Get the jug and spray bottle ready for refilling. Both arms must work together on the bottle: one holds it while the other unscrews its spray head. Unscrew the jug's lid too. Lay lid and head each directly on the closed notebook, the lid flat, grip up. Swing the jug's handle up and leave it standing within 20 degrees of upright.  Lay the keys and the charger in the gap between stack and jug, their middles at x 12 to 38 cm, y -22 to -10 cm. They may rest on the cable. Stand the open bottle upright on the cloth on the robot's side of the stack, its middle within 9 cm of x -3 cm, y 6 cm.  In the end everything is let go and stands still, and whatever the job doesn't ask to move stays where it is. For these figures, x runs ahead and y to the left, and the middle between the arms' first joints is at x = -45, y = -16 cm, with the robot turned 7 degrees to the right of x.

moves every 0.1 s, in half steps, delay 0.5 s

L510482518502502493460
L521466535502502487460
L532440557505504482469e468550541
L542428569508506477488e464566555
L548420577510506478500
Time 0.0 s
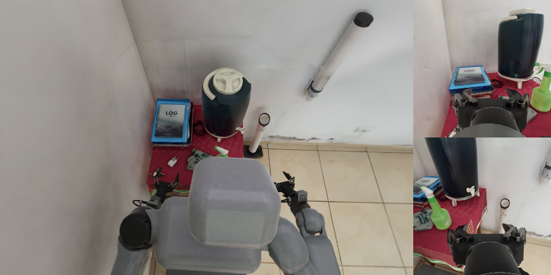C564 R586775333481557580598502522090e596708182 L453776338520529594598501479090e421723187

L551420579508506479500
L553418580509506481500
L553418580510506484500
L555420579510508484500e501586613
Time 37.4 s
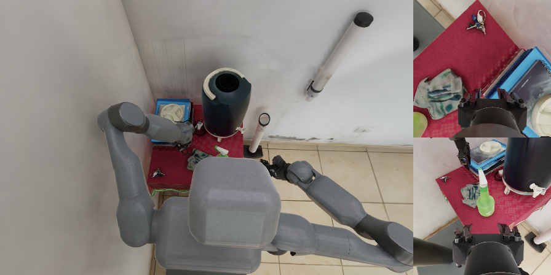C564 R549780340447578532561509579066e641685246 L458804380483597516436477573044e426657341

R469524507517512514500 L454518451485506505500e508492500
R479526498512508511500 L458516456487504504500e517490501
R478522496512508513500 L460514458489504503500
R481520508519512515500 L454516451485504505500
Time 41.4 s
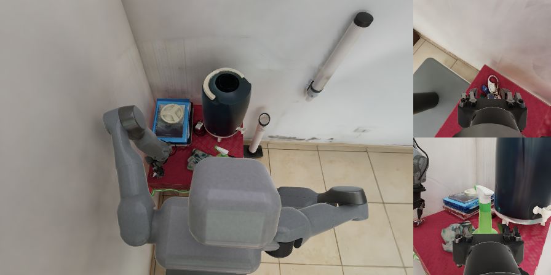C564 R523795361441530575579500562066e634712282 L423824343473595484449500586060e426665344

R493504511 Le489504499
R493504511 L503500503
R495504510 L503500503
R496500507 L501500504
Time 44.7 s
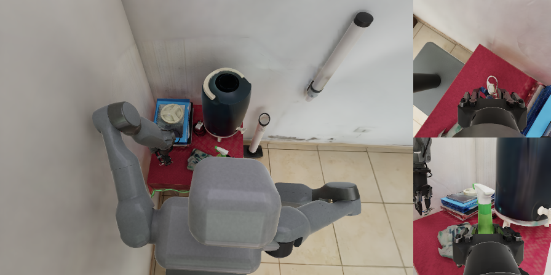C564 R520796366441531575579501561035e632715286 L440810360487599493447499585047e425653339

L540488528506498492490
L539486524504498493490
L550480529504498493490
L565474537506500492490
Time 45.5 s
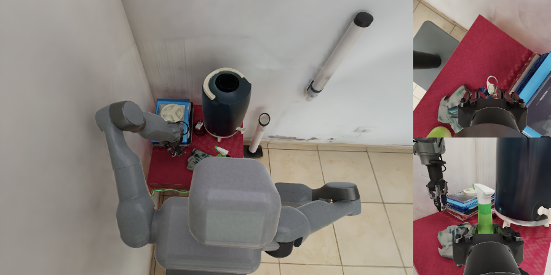C564 R520796366441531575579501562035e632715286 L461804373499600500445499584047e428652340

L539488526503498495490
L531496534503500495490
L534504550504500493490
L542502564506500492490
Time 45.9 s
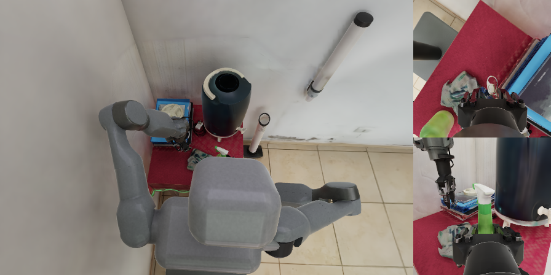C564 R520796366441531575579501562035e632715286 L470801379503600502445500583047e430652340

L525500541505500494490
L520510544505500494490
L521524554506500492490
L524528566508500491490e501554516
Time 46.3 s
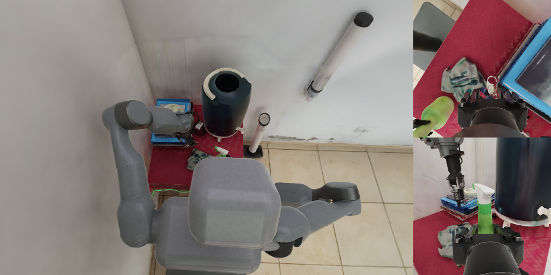C564 R520796366441531575579501562035e632715286 L477800386507600504445500583047e432655342

L515516542e493538511
L512526534505498494490
L517540537504500493490
L514546531505500494490
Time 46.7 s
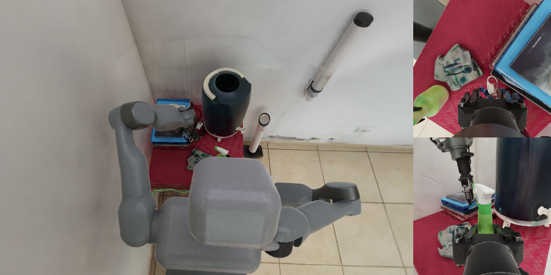C564 R520796366441531575579501562035e632715286 L483803397512599508445500584047e434661344

L509522522e493536504
L507518515e489532503
L508522514501500496490
L507528508
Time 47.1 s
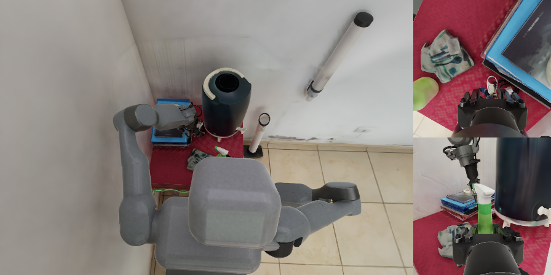C564 R520796366441531575579501562035e632715286 L485809404516598510445500583047e434669346

L505522509
L506514507
L504512507e492520500
L506512507e489522499
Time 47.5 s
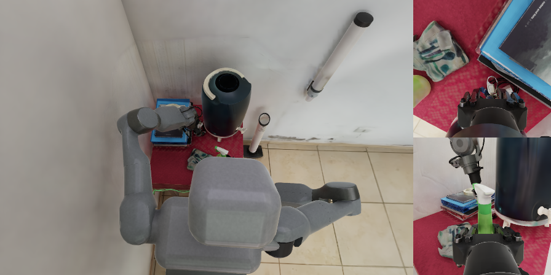C564 R520796366441531575579501562035e632715286 L486814407518598512445500583047e434677347

L506514505
L506512505
L503508503
L505504503
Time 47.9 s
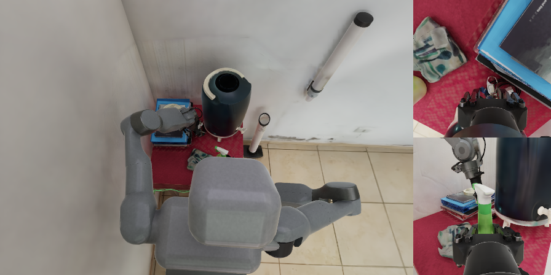C564 R520797366441531575579501562035e632715286 L487818409518598512445500584047e434682348

L503500503
L504498501
hold
hold
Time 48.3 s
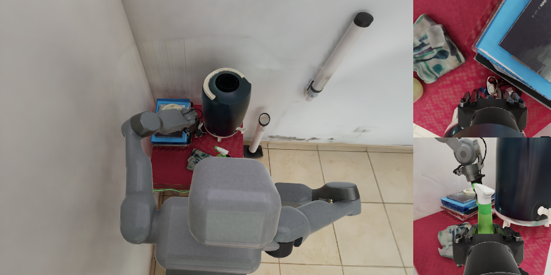C564 R520797366441531575579501562035e632715286 L487821409518598512445500583047e434685348

hold
hold
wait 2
R500476500500496500490 L501500502502500499514
R498452501500494500490 L500500500502500499510
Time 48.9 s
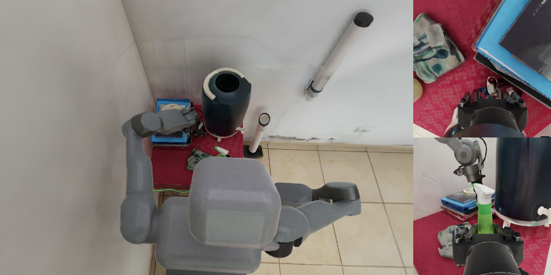C564 R520797366441531575579501562035e632715286 L488821409518598512445500584047e434685348

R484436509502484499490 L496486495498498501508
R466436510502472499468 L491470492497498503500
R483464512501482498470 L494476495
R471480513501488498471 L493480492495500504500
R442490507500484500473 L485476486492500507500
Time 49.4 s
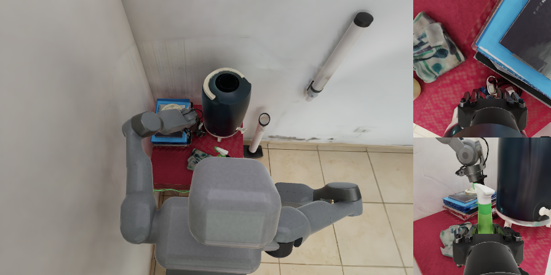C564 R519793365439531573577501564033e633712285 L488821409518597513445500584055e434684348

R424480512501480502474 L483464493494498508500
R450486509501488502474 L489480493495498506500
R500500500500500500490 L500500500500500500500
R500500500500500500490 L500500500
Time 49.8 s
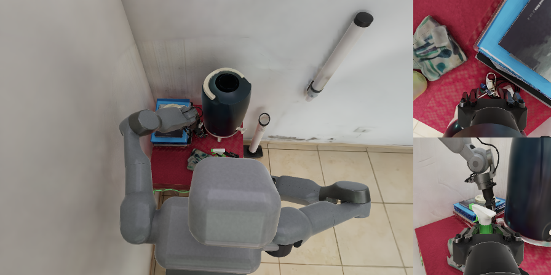C564 R513785366430532564567500574028e634708285 L487816407516598509444501583056e433680348

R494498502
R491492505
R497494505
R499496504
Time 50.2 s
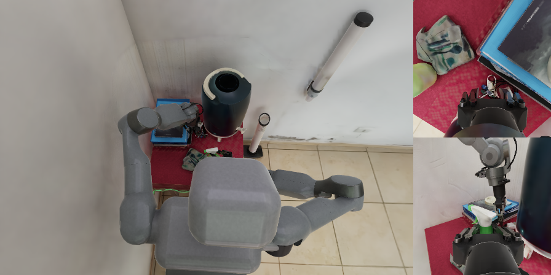C564 R504783366425531558561500579028e632709290 L486811407513599507444502583056e434677347

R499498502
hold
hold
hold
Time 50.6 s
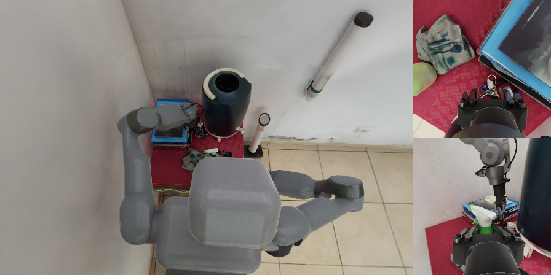C564 R504783366424531557560501580028e632709290 L485811407514599507444501583056e434676347

hold
R511496501 L499478498499502502460
R521492500502500501490 L499456498497504503460
R534490502503502503490 L493454477496512507465
R540492501503500503490 L482468449496518514483
R534498500 L486486448495514512494
R530502501502502501490 L486502448498510507500e507470494
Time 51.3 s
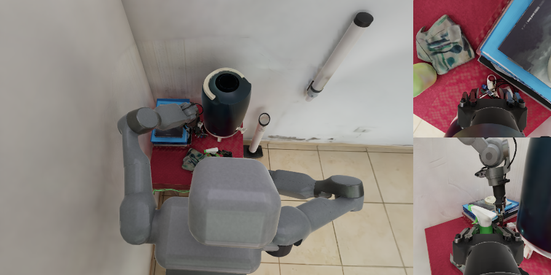C564 R504783366424531557560501580028e632709289 L485810406513599506444502583044e433674347

R527500498503502503490 L478514442498508507500e500474494
R530506495503500503490 L472520429496510507500
R524506495 L483514451497506503500
R522508497 L477514453497506503500
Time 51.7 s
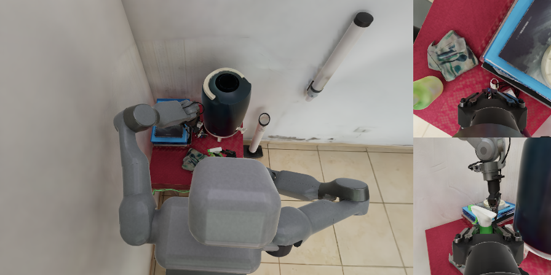C564 R510781367423528557560500580028e634707286 L483803399506600503451501587007e433667346

R522506496501502502490 L472516448499508504500
R524510495503502503490 L464520436497508505500
R517512493 L477514453497506503500e501488498
R511514495 L471512459497506505500e503486497
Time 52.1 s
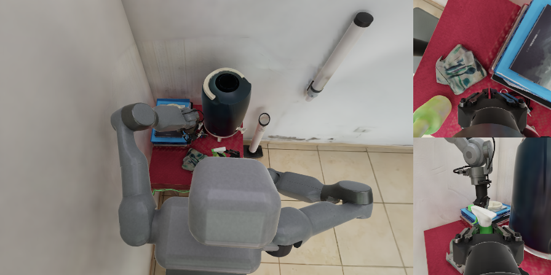C564 R514780367423525558560500580028e636706283 L478806388502600501456500590007e432663345

R509512495501500502490 L459510456500508506500
R509516495 L455514449497508505500
R504514493 L473508466497504503500
R500508494 L478506475499504502500
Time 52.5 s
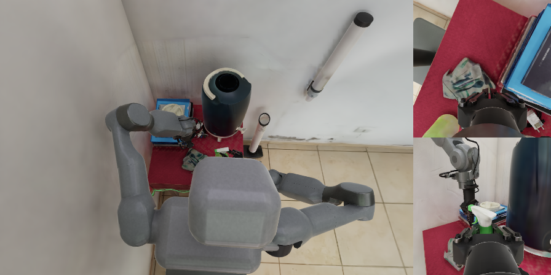C564 R518781366423523559561499580028e636705281 L472809378500600499460500592007e429662343

R499506496 L476506476499504502500
R499508496 L475508472499504502500
R498508494 L482504480501504502500
R498506494 L487502485e506494500
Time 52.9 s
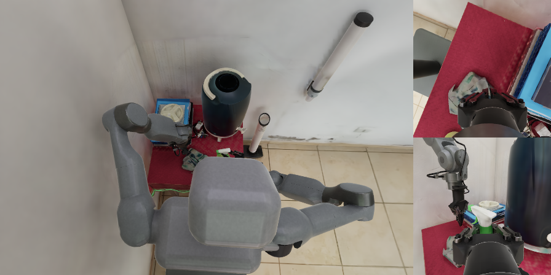C564 R519782366423522560561500579028e636706281 L465811369496600498464500593007e427660343

R499504496 L491502490499502502500e508494500
R501504496e501510489 L491502490
R501504498e501510489 L493504492
R504504499 L493504490500502500500
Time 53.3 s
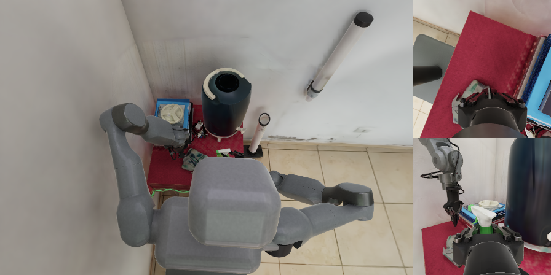C564 R519783366423522559561500579028e636706281 L460813365494600498466500594007e426660342

R502504499 L493504490
R502504499 L493504490501502502500
R502504499 L494502495
L497502497
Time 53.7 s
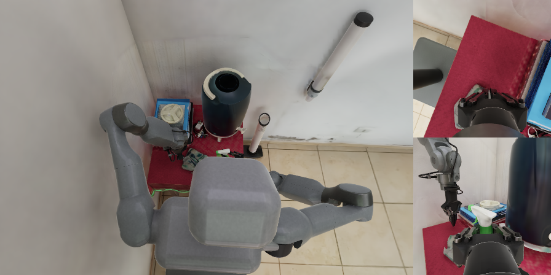C564 R519783366422521559561500580028e636707281 L459813363493600498467500594007e426659342

hold
hold
hold
hold
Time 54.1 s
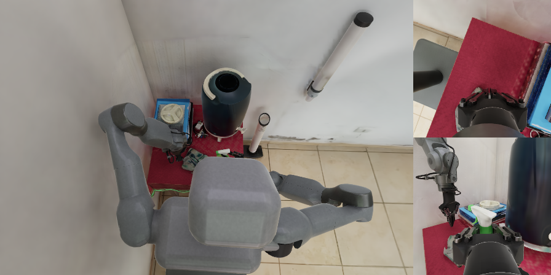C564 R519783366422521559561500580028e636707281 L457814361493600498467500595007e426659342

R499498502500500500528 L500522500
R497494505502500499528 L500544500
R502498499500498500523 L503558497
R507502496500496500507 L506558500
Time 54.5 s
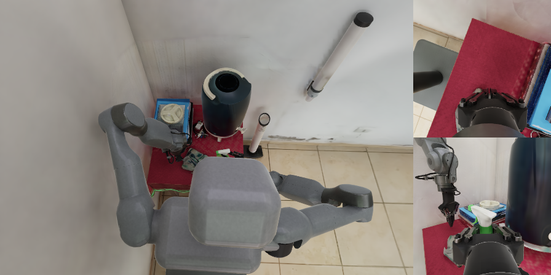C564 R519783366422521559561500580028e636708280 L457814361492600498468499595007e426660342

R513514496497496497500 L515538500
R513526494496494495500 L521516502
R505532496496492495500 L526504503
R500536500496492495500 L525502501e501512502
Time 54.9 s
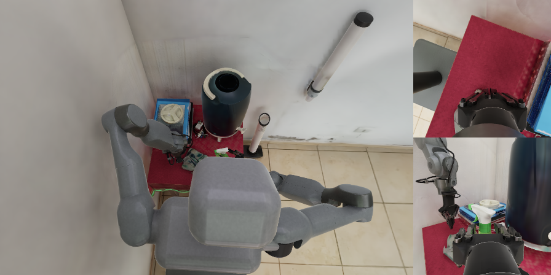C564 R519784365422522558559500580053e636707280 L457823361492600498468499595007e427665344

R491528505497494497500 L527500498e499512502
R487522506497496497500 L529500500
R481512508 L527500498
R481506508500496500500 L525500499
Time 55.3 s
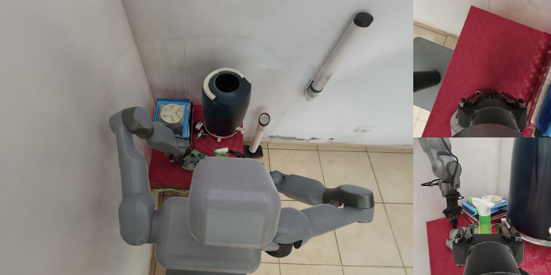C564 R522790364420527554556500583054e636707280 L460826360492600498468499595007e429670346

R487500506 L513496500
R491494505 L502494501
R492494502e500508494 L492478502
R494494502e500508494 L489464503
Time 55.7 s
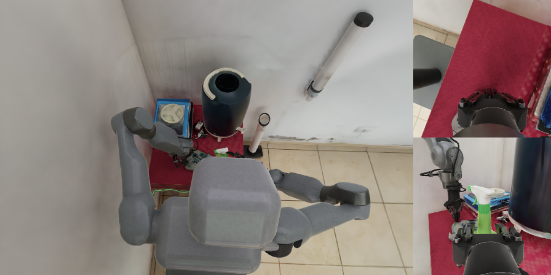C564 R521796365420531551554500584054e635709283 L465826360492600498468499595007e430672346

R496494499 L491472505
R498496501 L494478502
R497494503 L495478497
R496496501 L496476501
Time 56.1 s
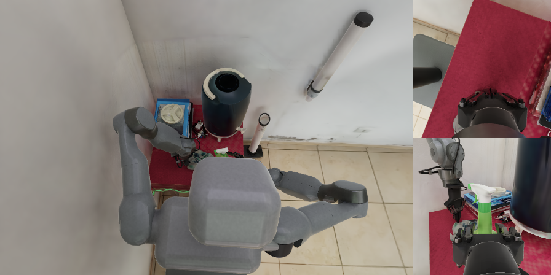C564 R519796365419531550553500585054e634710284 L466825360492600498468500595007e431671346

R498496501 L498480501
L496484501
L496486501
L496486501
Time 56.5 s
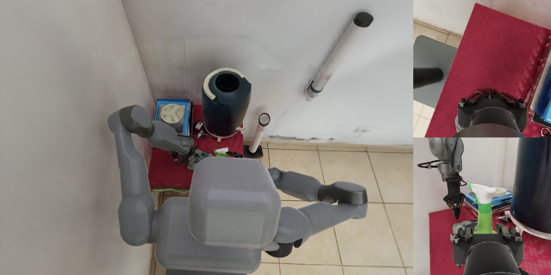C564 R519796365419531550552500585054e634711284 L465819360492600498468499595007e429666345

L498486501e508482498
L498486501e510482497
L500492500
hold
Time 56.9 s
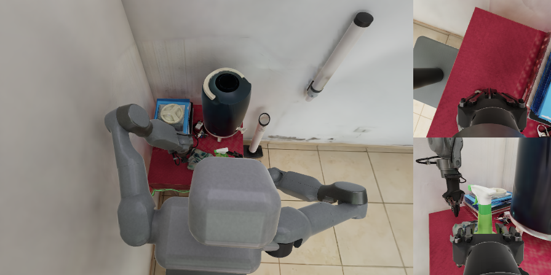C564 R519796365419531550553500585054e634711284 L464816360492600498468499595007e428663344

hold
hold
R500500500500500500460 L500480500499500498540
R500500500500500500460 L500464500499498498540
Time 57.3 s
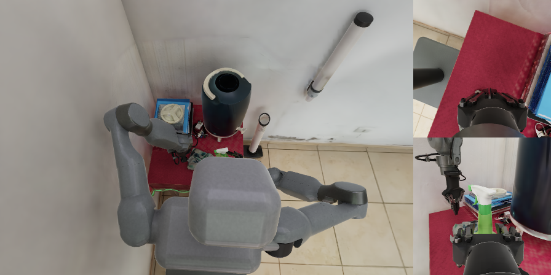C564 R519796365419530550553500585054e634711283 L464814360492600498468499595007e429661343

R500500500500500500460 L497448505500496500537
R500500500500500500467 L498442501500496500519
R500500500500500500467 L499434504502496499508
R500500500500500500467 L498428501501494498500e503434468
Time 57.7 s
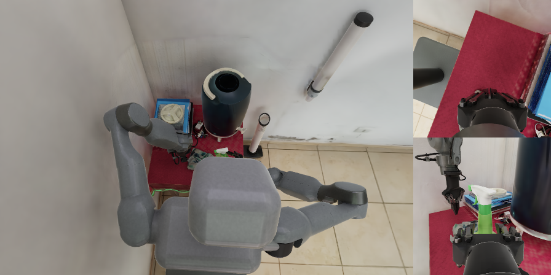C564 R519796365419530550553500585039e634711283 L464812360493600498468500595028e428658342

L501454502e515452479
L495456504500496500500
L491442498498492501500
L496450507502494499500
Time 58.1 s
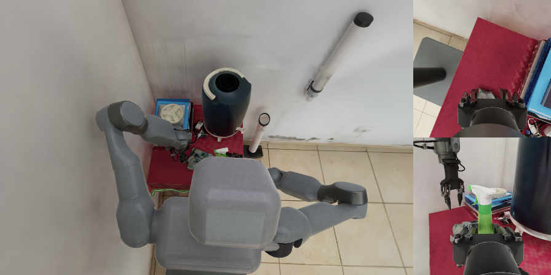C564 R519796365419530550553500585034e634711283 L463801360493600498465500594055e427650338

R498474501500498500490 L495448506502494499500
R496448501500496500490 L492432500501490498500e506440457
R466426510502484501490 L488418510503488497500e509430445
R434422516504474501490 L481420508502488499500
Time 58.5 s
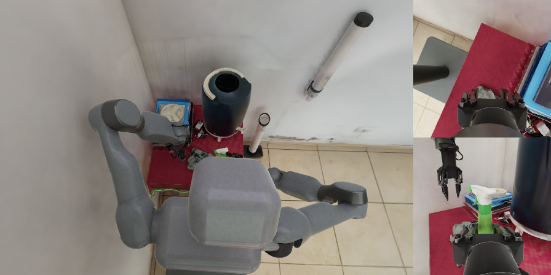C564 R519796365419530550553500585034e634710283 L462790360494600497461500592055e427640333

R420440520505478503490 L484434509502488499500
R417462517503484503490 L488446508502490499500e511460459
R419482510501486502490 L489452505501490498500e520460463
R442482509503490503490 L492466507502494499500
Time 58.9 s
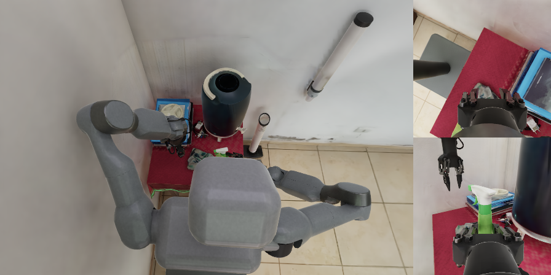C564 R517790364416532544547501588034e634709284 L461777361495600498455500589055e426630325

R442484509503488503490 L489466505502492499500
R433490508502486501490 L489458505499490498500
R419486510502486501490 L486452510501488498500e510472464
R440486508501490502490 L491466511502492499500e522476475
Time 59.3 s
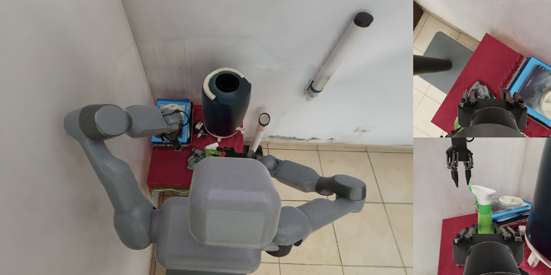C564 R502783366411532533535501593034e631709291 L458765362497600498448500586055e426621316

R440488508501490502490 L491474511502492501500
R431494508502488501490 L491474511502488499500
R418492506502486501490 L488470514503488497500
R439492506501490502490 L493478511501492498500
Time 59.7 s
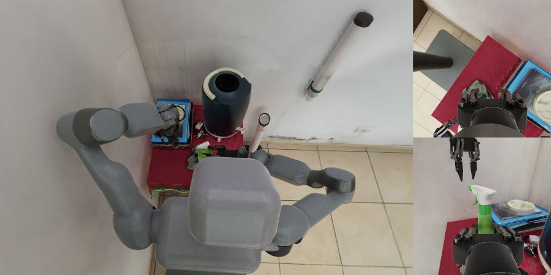C564 R488782366408531525526500596034e625713301 L456757363498600498442501582056e427616310

R439492506501490502490 L495494512502492499500e520494498
R431498508502488501490 L496506514502490499500e523498508
R419498508503486503490 L492510515502490499500
R439496506501490502490 L495508510499492498500
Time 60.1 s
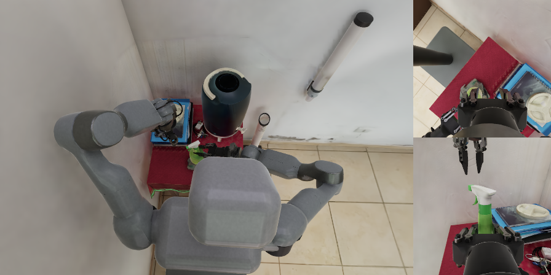C564 R476782367407531518519501598034e617716309 L454752365499600499437500577056e430613307

R444504507501488502490 L500518506
R440512508501484502490 L502526506
R438514508502486501490 L503528503
R457504504502492501490 L501516504
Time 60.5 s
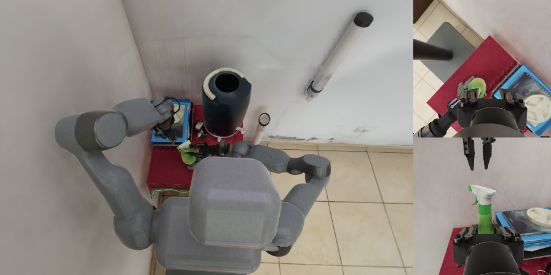C564 R465784368406531511512500599034e609719316 L453752367500600500432500574056e431613307

R477514501501492502490 L502516501500498500500
R488524502500492500490 L503518503
R490528503499494498490 L502520501
R488518502500494500490 L502516501
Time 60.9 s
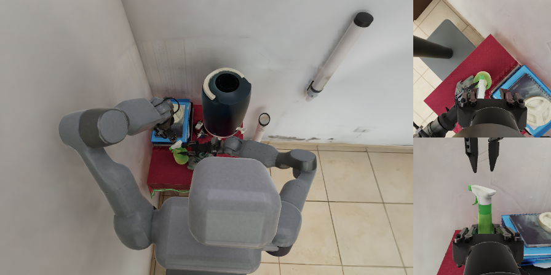C564 R455787368405531502502501600034e600722322 L453756368500600499431501572056e431615310

R490514501 L502512501
R492506502 L502506501
R494504500 L502506501
R496504501501498502490 L503508503
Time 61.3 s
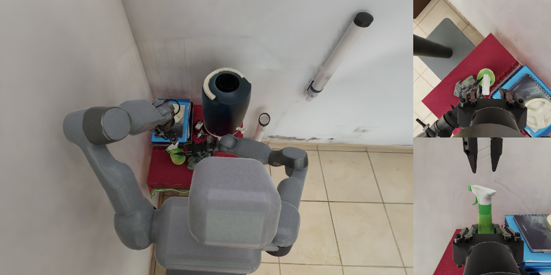C564 R452791368405531496497501600034e593724325 L454760368500600499430501572056e431617312

R496508499 L504512501e488510508
R496510501 L504512501e488510508
R496510499 L504512501
R496504501 L502506501
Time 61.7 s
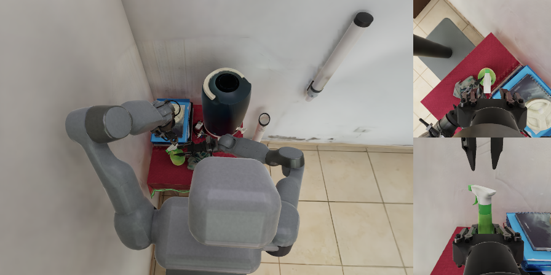C564 R451794368405531496496501600034e591726325 L454762368500600499430501572056e431618314

R496500501
hold
hold
hold
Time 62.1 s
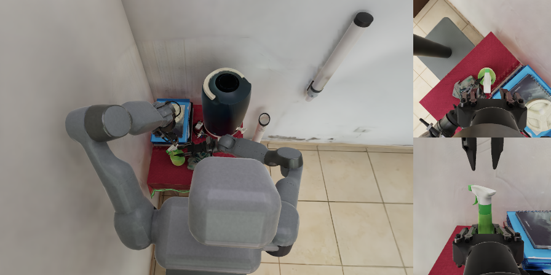C564 R451796368405531495495501600034e590727325 L454764368500600499430501572056e430619315

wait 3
L501526498
L501544496
L499536490
L500528494
L499530498e484522517
L499530496e482522518
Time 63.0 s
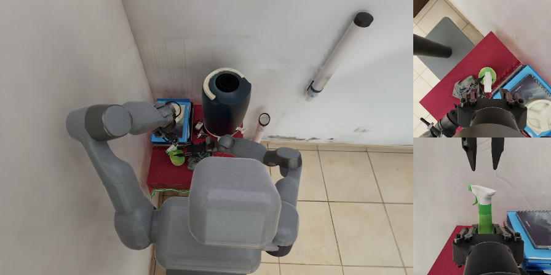C564 R451796368405531495495501600034e590727325 L454766369500600500430500572056e430620316

L501524498
L502518499
L499514498
L500514500
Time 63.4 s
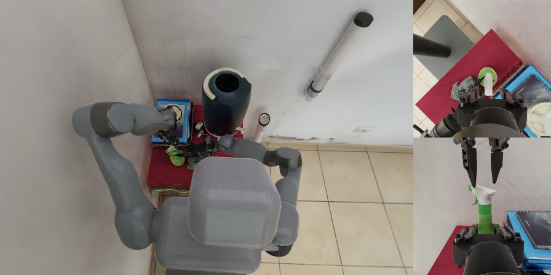C564 R451796368405531495495501600034e590727326 L454773368500600500430500572056e430624320

L500516500
L499516498e486514508
L499508498e485510505
hold
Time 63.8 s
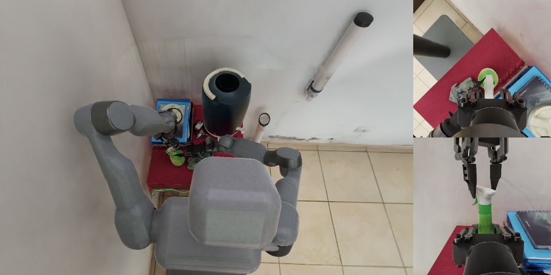C564 R451796368405531495495501600034e590727326 L454777368500600499430500572056e428628323

hold
hold
hold
L500500500500500500460
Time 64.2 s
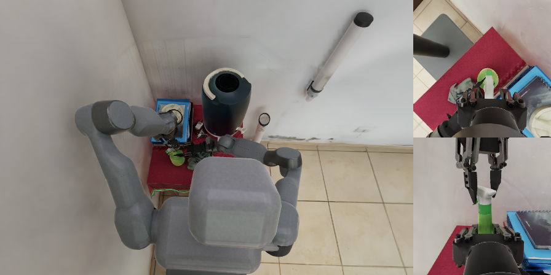C564 R451796368405531495495501600034e590727326 L454779368500600499430501572056e427629325

L500500500500500500460
L500500500500500500460
L500500500500500500475
L500500500500500500475
L500500500500500500475
